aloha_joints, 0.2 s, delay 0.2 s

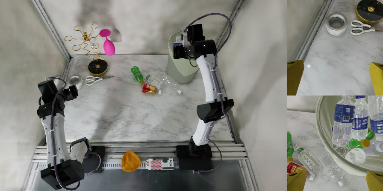R joints 13 107 130 -72 5 2, 454 -231 344, 65 4 -76, 10 -99 4, 70. L joints 23 52 55 -42 3 3, 273 403 251, 74 23 -63, 30 -96 0, 81. Camera -166 -6 965, 50 -1 -87, -1 -100 1
[0.394, 0.912, 0.953, -0.726, 0.045, 0.052, 0.88, 0.219, 1.862, 2.262, -1.257, 0.088, 0.032, 0.75]

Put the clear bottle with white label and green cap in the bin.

[0.394, 0.912, 0.953, -0.726, 0.045, 0.052, 0.88, 0.365, 1.874, 2.204, -1.321, 0.098, -0.028, 0.75]
